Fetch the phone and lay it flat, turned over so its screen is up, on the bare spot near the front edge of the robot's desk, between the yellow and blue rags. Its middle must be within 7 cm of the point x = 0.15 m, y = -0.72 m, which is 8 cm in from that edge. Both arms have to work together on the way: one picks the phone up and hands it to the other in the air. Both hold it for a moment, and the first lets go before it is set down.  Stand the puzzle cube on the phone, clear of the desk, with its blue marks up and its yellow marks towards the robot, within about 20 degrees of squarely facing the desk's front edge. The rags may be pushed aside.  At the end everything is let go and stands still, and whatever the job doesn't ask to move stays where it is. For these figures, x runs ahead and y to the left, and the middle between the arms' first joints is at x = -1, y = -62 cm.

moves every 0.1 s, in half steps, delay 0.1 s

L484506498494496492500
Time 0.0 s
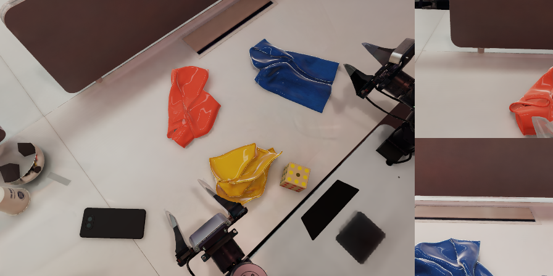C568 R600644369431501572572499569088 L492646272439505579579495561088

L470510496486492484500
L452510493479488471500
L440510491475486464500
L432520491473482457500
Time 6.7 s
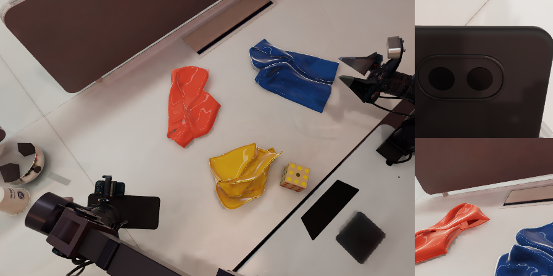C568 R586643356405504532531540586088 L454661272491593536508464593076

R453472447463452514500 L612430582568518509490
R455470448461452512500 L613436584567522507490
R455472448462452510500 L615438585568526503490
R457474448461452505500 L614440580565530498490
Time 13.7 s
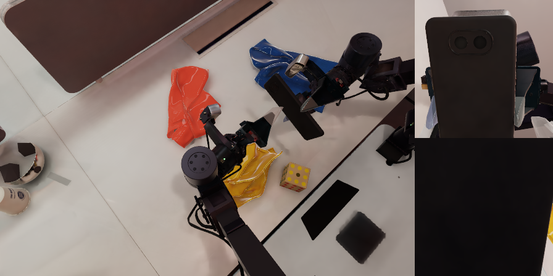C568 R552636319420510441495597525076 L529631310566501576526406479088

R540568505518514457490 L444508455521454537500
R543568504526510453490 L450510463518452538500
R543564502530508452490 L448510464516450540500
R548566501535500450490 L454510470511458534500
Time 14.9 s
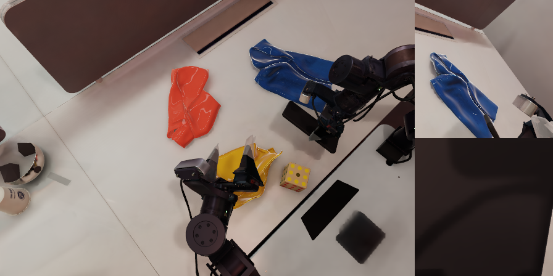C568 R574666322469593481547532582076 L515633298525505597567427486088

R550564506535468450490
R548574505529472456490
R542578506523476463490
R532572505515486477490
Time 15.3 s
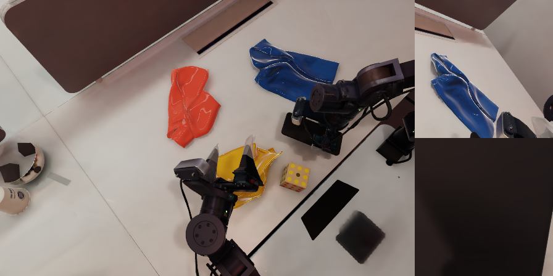C568 R579679322495600496535505594076 L515633298525505597567427487088

R522562504508494488490
R516546502502498492490
R515534500502500492490
R516520501500500492490
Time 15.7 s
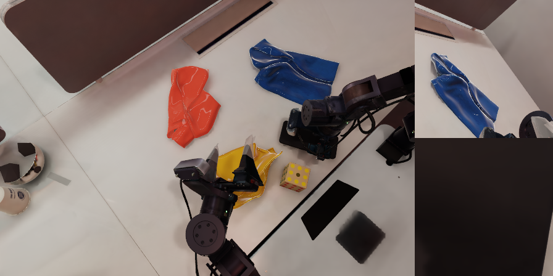C568 R580687322497600499532502595076 L515633298525505597567427487088

R518512501500500492490
R518510501500500492514
R519510499500500492513
R518510501500500492511
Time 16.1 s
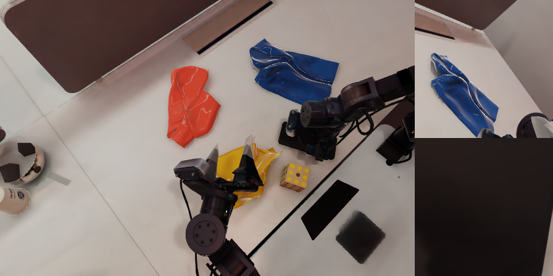C568 R579688322496600499531502595085 L515633298525505597567427487088

R523510500501502490500
R523510500501500490500
R522508502501500490500
R516508501500500492500
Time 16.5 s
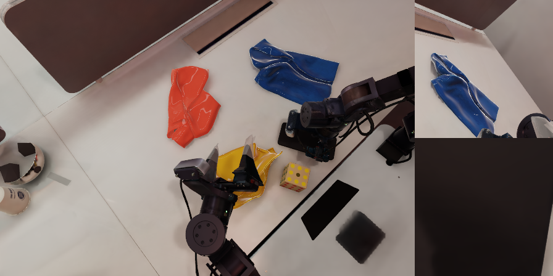C568 R579688322496600499531502595086 L515633298525505597567427487088

R516508501500502492500
R516508501500502492500
R516508501500502492500
R516508501500500494500
R516508501500500494500
R516508501500502494500
R516508501500502492500
R516508501500502492500
R516508501500500492500
R516508501500500494500
R516508501500502494500
R516508501500502494500
R516508501500502492500
R516484501502500494500
R516462501504500495500
R507432483517498507500
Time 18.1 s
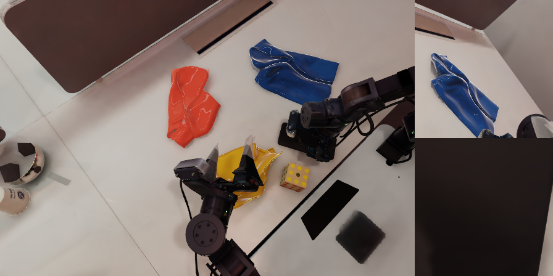C568 R582685322501600500531499595087 L515633298525505597567427487088

R493412465529496521500
R490428447538496534491
R489452445544498542491
R485470442537502552494
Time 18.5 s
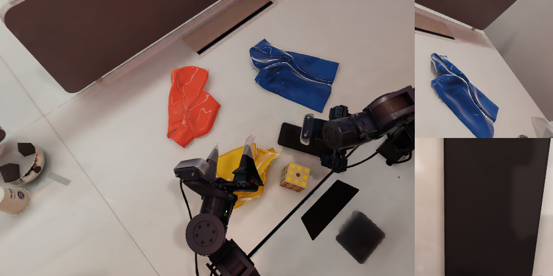C568 R581673312481596522525483595080 L515633298525505597567427487088

R479474442530504561500
R475474441518504568500
R475472441511502570500
R475472441501502571500
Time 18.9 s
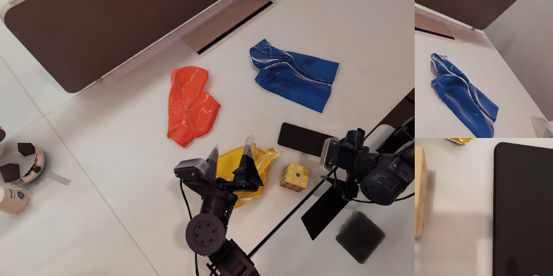C568 R578670300447578534529478593079 L515633298525505597567427487088

R474470438492502573500
R477474448489502561500
R480474459486502550500
R487480480491502531500
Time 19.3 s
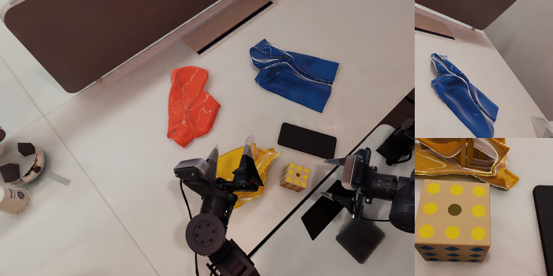C568 R576667290422555530532494594079 L515633298525505597567427487088

R492484491496502515500
R496488499498502506500
R498492501
R498492499
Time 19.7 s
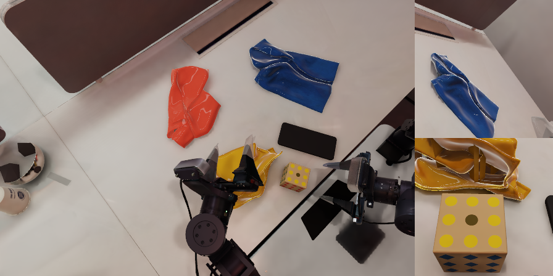C568 R575667289420552529533497595079 L515633298525505597567427487088

R498492499
R498492501
R498494501
R498496499
hold
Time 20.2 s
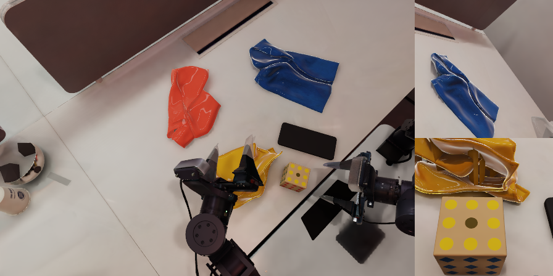C568 R575666289419551529533498594079 L515633298525505597567427487088

hold
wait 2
R493520502
R484542506500502500500
R466554511
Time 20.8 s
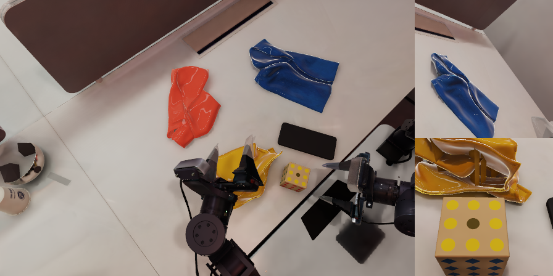C568 R574669290419550531534498594079 L515633298525505597567427487088

R451554513498500501500
R448544508
R451534505
R463522500
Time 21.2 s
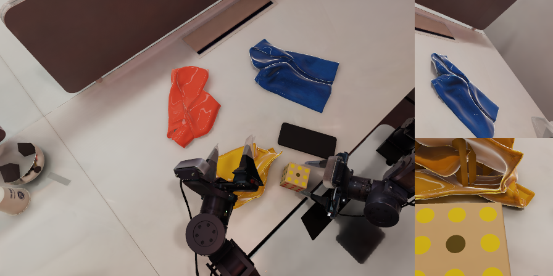C568 R564678294420550533537498593079 L515633298525505597567427487088

R473518499
R487510496
R495506495
R500506492499496498460
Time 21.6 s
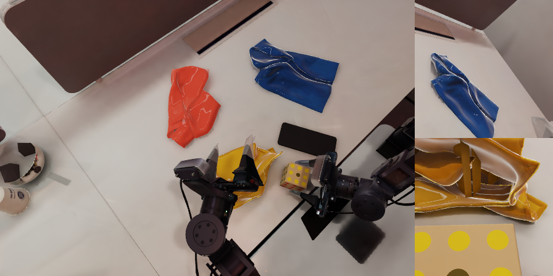C568 R561679295419549532536498593079 L515633298525505597567427487088

R500506494499496498460
R502504494499496498460
R502504494499498498460
R500504494499498498460
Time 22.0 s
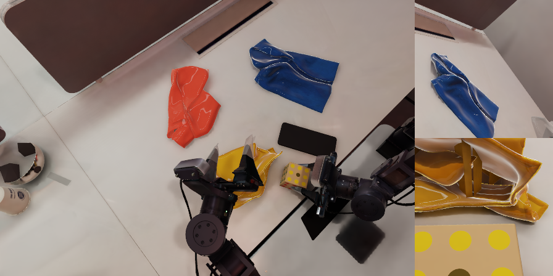C568 R561679295419550532536498593057 L515633298525505597567427487088

R502504494499498498460
R501480496509492492490
R502458499521486485490
R504444507538478477490
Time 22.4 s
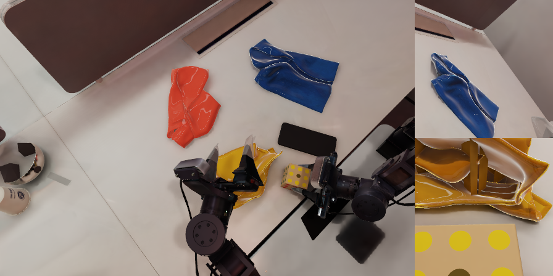C568 R561676293421553530531492595057 L515633298525505597567427487088

R506444516548474472490
R510462524553472467490
R511476528553470467490
R512490530553468467490
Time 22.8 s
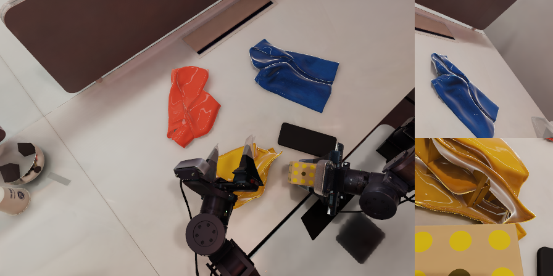C568 R563669296426559532507460592057 L515633298525505597567427487088

R510492530551468469490
R509494527549468468490
R509494527547466468490
R509494527547464468490
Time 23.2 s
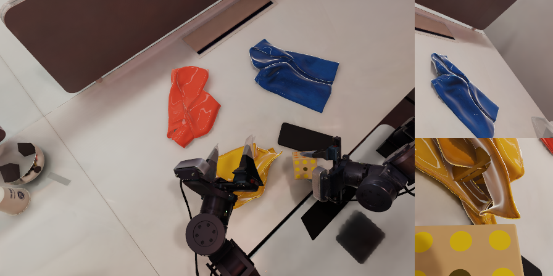C568 R565670300432565534477437574057 L515633298525505597567427487088

R510494530545464467490
R510494530543462466490
R509496527543460465490
R509496527541460464490
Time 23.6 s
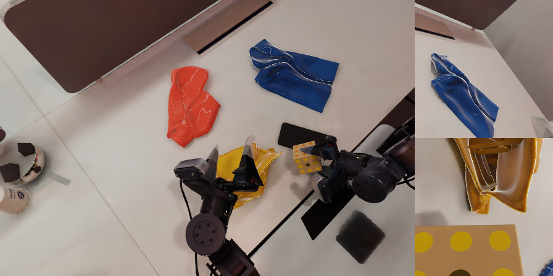C568 R568671305439571536446430546057 L515633298525505597567427487088

R511496528540460463490
R510494530537458465490
R510494530537456465490
R511496528535454464490
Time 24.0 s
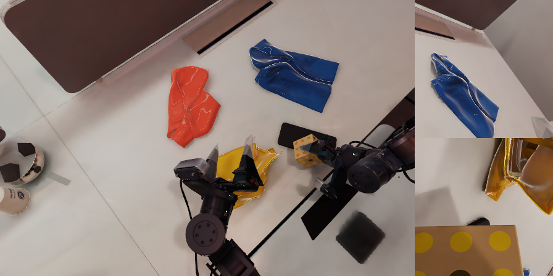C568 R570671310447576537422439513057 L515633298525505597567427487088

R511496528536454462490
R511496528534454462490
R510496530532452461490
R512498530528452460490
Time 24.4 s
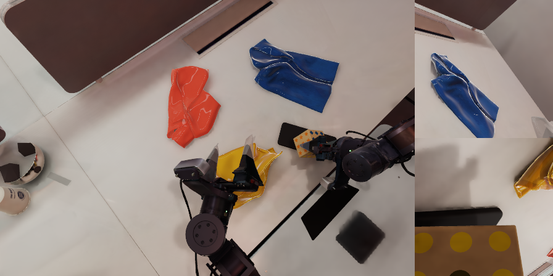C568 R573672314456581538410461478057 L515633298525505597567427487088

R513496529527450462490
R513498529526448462490
R513498529526448462490
R510498524520456468490
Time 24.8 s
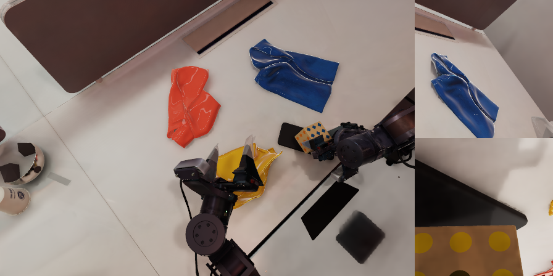C568 R576673319464586537416489446057 L515633298525505597567427487088

R509496521516464473490
R504494514508480486490
R502494507506492493490
R499494504
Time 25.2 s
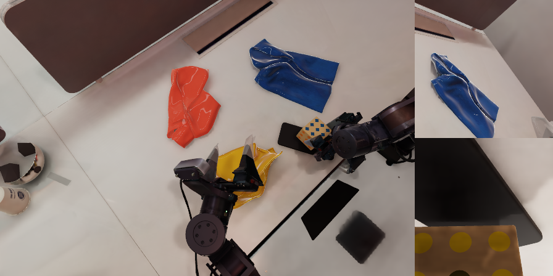C568 R577673322469588537425501434057 L515633298525505597567427487088

R499494504
R501496504
R501496504
R499496504
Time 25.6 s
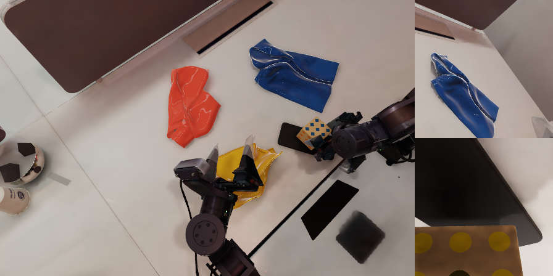C568 R577673322469588537425501434057 L515633298525505597567427487088

R499496504
R499498504
hold
hold
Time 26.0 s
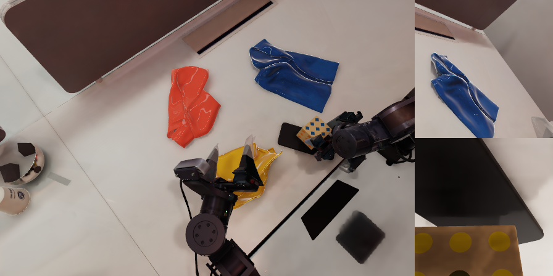C568 R577672322469587538425502434057 L515633298525505597567427487088

hold
R500510500
R500522500
R500534500
R498536499
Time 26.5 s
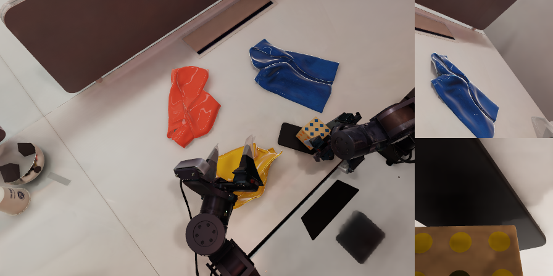C568 R577676322470587538425503434057 L515633298525505597567427487088

R498530499
R498524499
R498514499
R498506499
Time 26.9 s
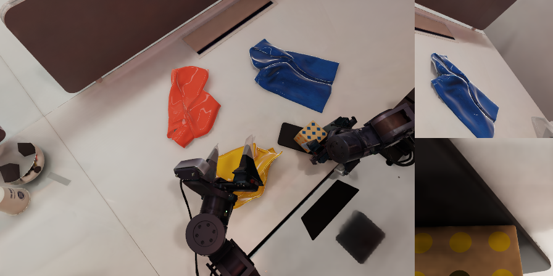C568 R577679322468587539425502434057 L515633298525505597567427487088

R502506499498498499515
R502506499498498499515
R502506499498498499513
hold
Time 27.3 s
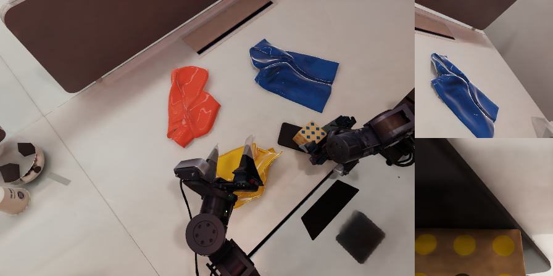C568 R577680322468587539425502434070 L515633298525505597567427487088

hold
hold
hold
hold
